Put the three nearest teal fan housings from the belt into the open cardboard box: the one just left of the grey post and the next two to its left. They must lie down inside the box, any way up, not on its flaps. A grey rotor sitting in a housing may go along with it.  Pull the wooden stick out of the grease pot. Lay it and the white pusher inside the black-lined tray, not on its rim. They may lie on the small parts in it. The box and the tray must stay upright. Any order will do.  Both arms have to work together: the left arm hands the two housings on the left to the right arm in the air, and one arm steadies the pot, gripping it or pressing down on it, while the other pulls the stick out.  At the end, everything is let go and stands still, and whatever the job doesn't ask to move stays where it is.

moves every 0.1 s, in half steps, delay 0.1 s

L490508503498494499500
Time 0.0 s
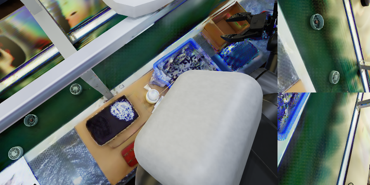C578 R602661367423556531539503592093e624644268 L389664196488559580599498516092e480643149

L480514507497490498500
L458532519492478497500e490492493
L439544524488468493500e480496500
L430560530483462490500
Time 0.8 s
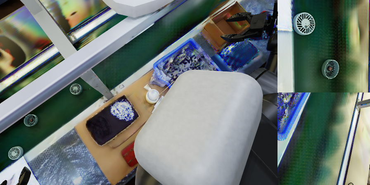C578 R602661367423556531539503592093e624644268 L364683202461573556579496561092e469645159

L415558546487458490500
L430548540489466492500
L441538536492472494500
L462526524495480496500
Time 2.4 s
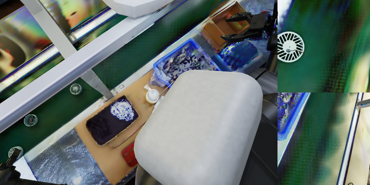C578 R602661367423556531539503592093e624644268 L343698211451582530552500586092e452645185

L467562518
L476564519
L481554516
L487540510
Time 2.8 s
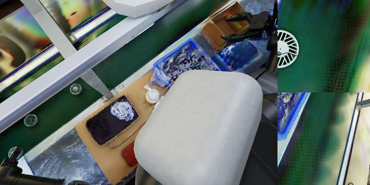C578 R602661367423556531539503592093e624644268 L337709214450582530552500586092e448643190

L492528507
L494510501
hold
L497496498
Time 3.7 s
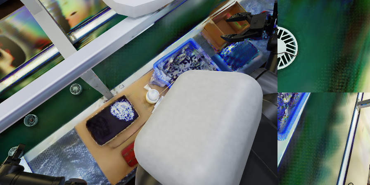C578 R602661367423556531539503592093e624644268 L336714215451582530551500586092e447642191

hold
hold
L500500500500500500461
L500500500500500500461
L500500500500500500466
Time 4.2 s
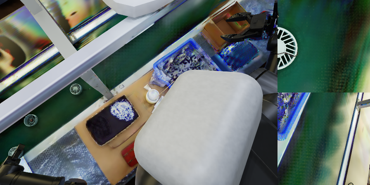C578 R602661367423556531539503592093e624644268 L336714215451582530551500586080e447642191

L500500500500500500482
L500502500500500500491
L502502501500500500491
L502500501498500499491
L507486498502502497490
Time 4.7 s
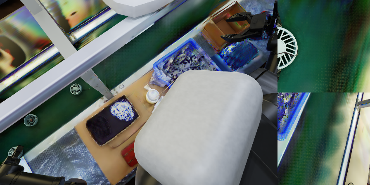C578 R602661367423556531539503592093e624643268 L336714215451582530551500586064e447642191

L509470494507506498490
Re527482488 L528434486515510494490
Re535476484 L549410482521514488490
R504504495 L574402495527518488490
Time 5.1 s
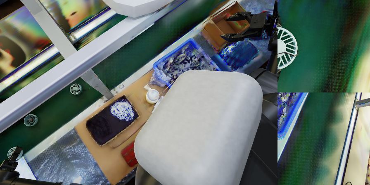C578 R601661367423556531539503592093e626642267 L341705215458581541556488582064e448642186

L600416510528520486490
R486498492502496504500e527480480 L621446528528518486490
R475500484504494505500e530476470 L627464538528518486490
R452506457504486508500 L637478548528518483490
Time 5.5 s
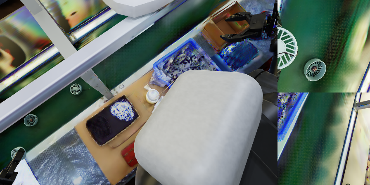C578 R600661366422554530537502593093e628640265 L362689220473573562564466568064e455645174

R427504440509478514500 L635480546526518485490
R408504426510472520500 L636478549528518486490
R399500422510470523500e500494447 L636480549528516483490
R392498417512470524500e507488448 L634478548528516483490
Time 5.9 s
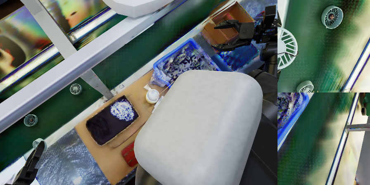C578 R584661354412544520521498598093e625642257 L389684231490561579567446550064e469650169

R397508410509470522500 L636478549529518484490
R394506411509470524500 L636478549529518484490
R392500414511470526500e494498475 L637478550528518483490
R391496416511470526500e503494482 L636476555528518483490
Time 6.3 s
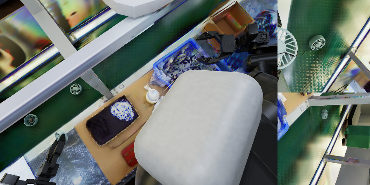C578 R566662338405531504502492600093e623643250 L413679240505545589566432531064e483653169

R397502410509468522500 L634476558529518484490
R396500412509470524500 L633476562529518484490
R394500415510470527500e487510508 L632476567529518482490e564488481
R394498415508470526500e496508519 L628476569528518483490e548480459
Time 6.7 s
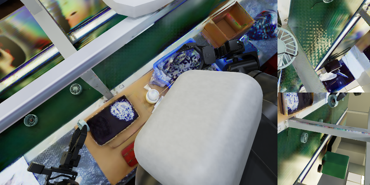C578 R541662319403515482479478595093e618646248 L443672254523521595560420503064e500654171

R398500413508470523500 L628482563525518484490
R400498417508470523500 L627482568526520482490
R402496421506472525500e471520536 L626480575529520482490
R418494436504478521500e484512541 L625480576528520483490
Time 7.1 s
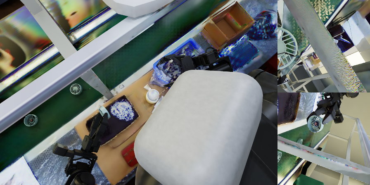C578 R520663302408503461462465586093e612649253 L467666269536498593550416479064e508651166

R436500445504480515500 L625480576526520482490
R459498464502488511500 L608480566522518484490
R474496478497494508500e511498528 L591484556520514487490
R492496491496500505500e534488531 L561488538514510491490e488504503
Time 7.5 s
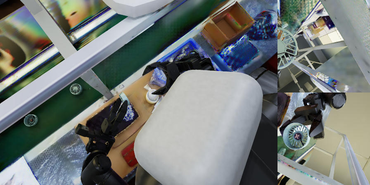C578 R507663292414497449455457578093e607652259 L489662282545478586538417459064e510651167

R502498497 L542494524508508493490e481502496
R506498499493502502500 L518502509
R504496501493504502500e515494504 L508502503
R505496504494504501500e515494504
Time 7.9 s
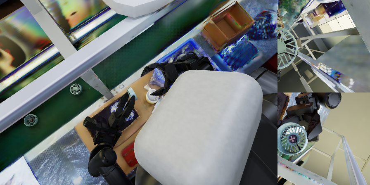C578 R506663291415497448454456577093e610651263 L496661287548471583533418453064e507652168

R506496502494502501500
R504498501
hold
hold
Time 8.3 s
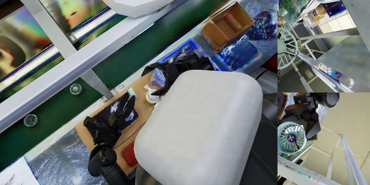C578 R507662292414495449455457578093e611651263 L496661287548471583533418453064e507652168

hold
hold
hold
R488498493
R476498485
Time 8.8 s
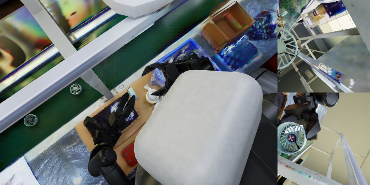C578 R507662292414495449455458579093e612650263 L496661287548472583533418453064e507652168

R462498474
R453496470e496502505
R451494468e500500510
R458498469
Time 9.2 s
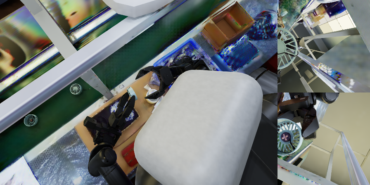C578 R499662287414495450456458579093e610651262 L496661287548472583533418453064e507652168

R466496475
R473494482
R485496494e506498515
R494498498e510496517
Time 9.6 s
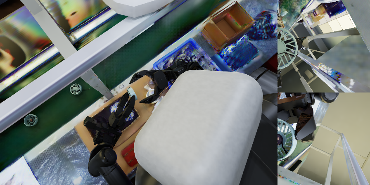C578 R493662283414495449456458579093e609652262 L496661287548472583533418453064e507652168

hold
hold
hold
hold
R499498502500500500462
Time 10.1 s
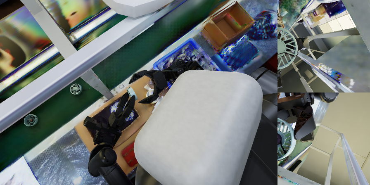C578 R493662282414495449455458579093e610651264 L496661287548472583533418453064e507652168

R499498502500500500462
R500500500500500500466
R500500500500500500482
R500500500500500500490
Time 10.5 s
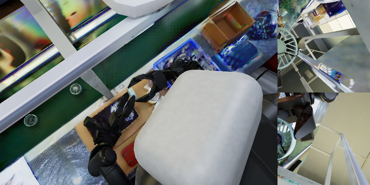C578 R493662283414495449455458579065e610651264 L496661287548471583533418453064e507652168

R500500500500500500490
R500500500500500500490
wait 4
L500500500500500500529
L500500500500500500529
L500500500500500500524
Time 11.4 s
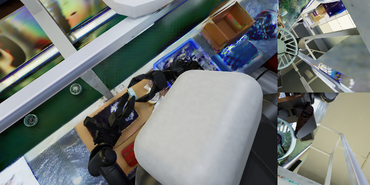C578 R493662283414495449455458579065e610651264 L496661287548471583533418453074e507652168

L500500500500500500511
hold
hold
hold
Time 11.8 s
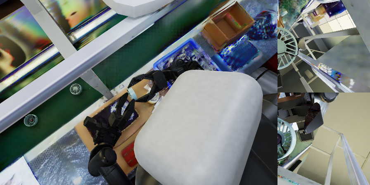C578 R493662283414495449455458579065e610651265 L496661287548471583533418453093e507652167

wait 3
R512500507 L492504487
R525502516e523490520 L486508475e463490460
R557506538498504496490e546478522 L461520446496498502500e446482435
R582510551497506490490 L447538420491498506500
R601510568494514481490 L414536418482492514500
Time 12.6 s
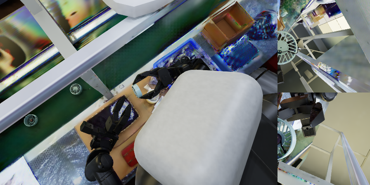C578 R501662288413495450456459580065e616648267 L491663280548472583534418453093e500649160

R607510580490522473490 L391532426473486520500e450462430
R612510584487526468490 L374524431468484526500e446460435
R613508582488526466490e580430477 L375528434466484529500
R613508582488526466490e566432475 L369524444466482529500
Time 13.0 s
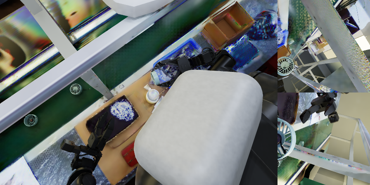C578 R522663304407509464463474589065e633636267 L469669265542496591548417473093e491643148

R614506585488528466490 L367524450466482529500
R614508585488528466490 L364524461466484529500
R612506584488526466490 L363524470466484529500
R612506584486526465490 L360524480468482529500
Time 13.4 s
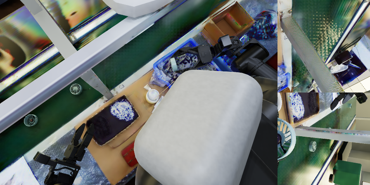C578 R541665319406526478475489596065e644624264 L447675257531523592564423498093e483639143

R612504587489526464490e526454499 L358526486468482529500
R612504587489526464490e518464503 L360528493467484528500
R610502587490528467490 L358526499467484528500
R610502587490526467490 L362528501467484528500e427502550
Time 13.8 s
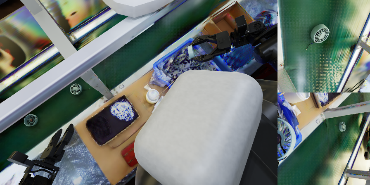C578 R567667339414550493495504600065e650613265 L415683253509553585577443527093e468638148

R612504587488526466490 L363530502467484528500e428498556
R612502587488526466490 L365526506468486526500
R612502587487528468490 L365528504468486526500
R611504588487528468490 L368528503468484526500
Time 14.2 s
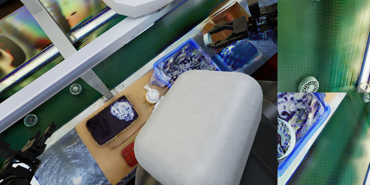C578 R589668356428569503516513598065e653605273 L386690252488572569582468548093e453637159

R611506588488526466490 L374530505469484524500
R608506589488526466490e489472574 L395524506474488521500
R607506590488526466490e480472583 L414520505478492516500
R600506593488526469490 L442514504484494511500
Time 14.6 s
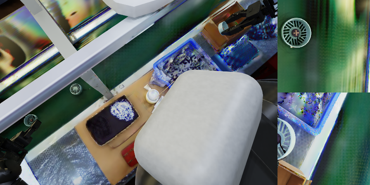C578 R612670374448585507539515591065e651598287 L362696252469581550579493561093e442634170

R598508589488526469490 L462506504491496508500
R585510574489522472490 L483504502
R572510561491518476490 L496504502
R548508539494512485490
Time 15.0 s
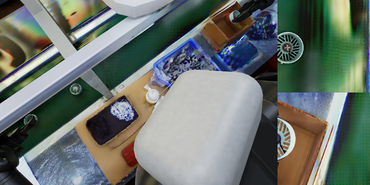C578 R628671389466594508554513583065e645591303 L355697252464582545578500563093e439632175

R534506525494508491490
R517504510498504496490
R508500503
hold
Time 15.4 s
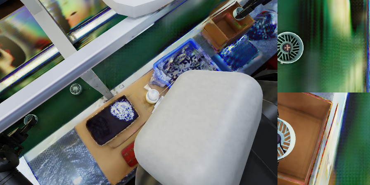C578 R635672395474596506560511579065e640587311 L355697253464582545578500563093e439633175

hold
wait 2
R494502488497508500490 L496510505
R486504475496514499490 L491520508
R467540490494524501490 L488546519
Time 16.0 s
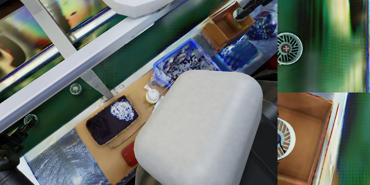C578 R635673393474596506564512576065e640587311 L354698253463581545578501563093e439633177

R453576512492536504490 L484564525
R463598512490528500490 L489566524
R482604511492518497490 L491556518
R497602498493508492490 L493538512
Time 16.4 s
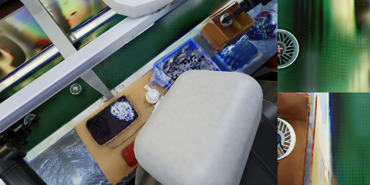C578 R623687396470595508576518562065e633585319 L351709257463581545578501563093e438633183

R508596489494502491490 L497528508
R504576488496500495490 L499512504
R504564491 L502504501
R501546496
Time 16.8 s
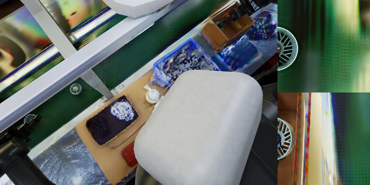C578 R622702396473596507578518560065e622588327 L350714259464582545578500563093e438634186

R499538494
R500520497
R500508497
hold
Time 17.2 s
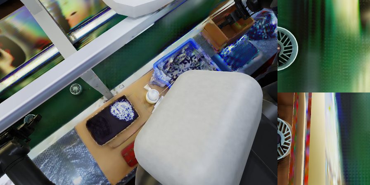C578 R622709395474596506578517560065e618593329 L350714259464582545578500563093e438634186

hold
R499500502500500500514 L500500500500500500461
R499500502500500500507 L500500500500500500461
R499500502500500500505 L500500500500500500466
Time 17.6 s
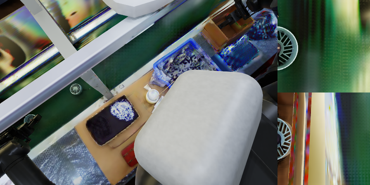C578 R622709396474596506578517560069e618593329 L350714259464582545578500563080e438634186

L500500500500500500482
L500502500498500499491
L500502500498500499491
L500500500500500500491
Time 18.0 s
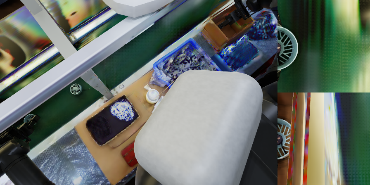C578 R622709396474596506578517560072e618593329 L350714259464582545578500563064e438633186

R503486500 L504486495504502498490
R506470499 L507472490506502495490
R517430500 L520436477513506490490
R523400500 L533408472522510484490
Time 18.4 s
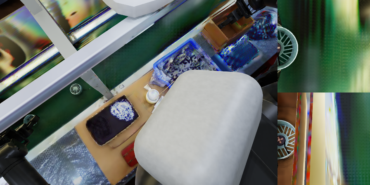C578 R623704395475597505578517560072e621590327 L353710258468581549579494561064e438633183

R522386501505492504500 L560402467526512482490
R504420505508490506500 L542444477516508489490
R498428503508488506500 L557452480517508488490
R504436498505488504500 L544466491513506490490
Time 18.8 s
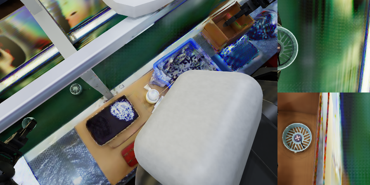C578 R629688394476597505576516563072e633584319 L362696254480576561581479554064e439630170

R491432488514478511500 L567470488516508489490
R492452481511478508500 L555484496512506491490
R494442465514470511500 L579484494514508488490e544522468
R456450435517462520500 L612472501523510482490
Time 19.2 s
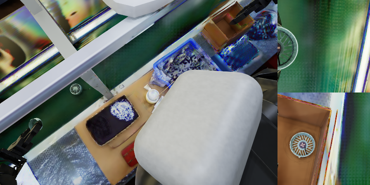C578 R629675389471595506563514576072e644593304 L376689253491570571582465545064e445632161

R426470405519468532500 L637472498528512479490
R404484398516472535500 L636472495527512478490
R399486404516472535500 L635472496526512479490
R394490408514470535500 L636472499526512479490
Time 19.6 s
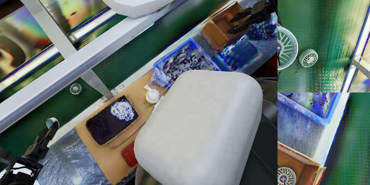C578 R617670373452588508543515589072e651601285 L399684254505557582579448531064e457636153

R393492410514472535500 L638472499527514478490
R386494412515472536500 L638472506528514479490
R385494414514472535500e478562433 L635474514527512478490e585516486
R384496415514472535500e470562443 L638472526528514476490e580520500
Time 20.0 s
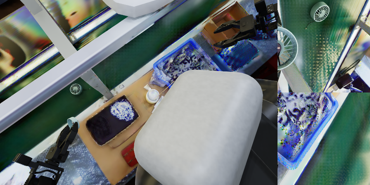C578 R592667353428569504517512598072e650612267 L430676255523535591571431509064e475639146

R383494420515472536500 L635470536528514476490
R384496415512472537500 L632472547528514476490
R384494415512472537500 L631472556530514477490
R381494416512470537500 L626472565530514477490
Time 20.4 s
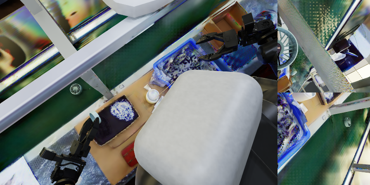C578 R568666336413549494494502600072e644623258 L457670263536512593559420487064e489643148

R382494417514470535500 L624472571528514476490
R382496417514472535500e442564487 L618472576528514476490
R384496415512472537500e434566491 L615472576527514478490e514524541
R381492418514472538500 L598476566522512481490e500518533
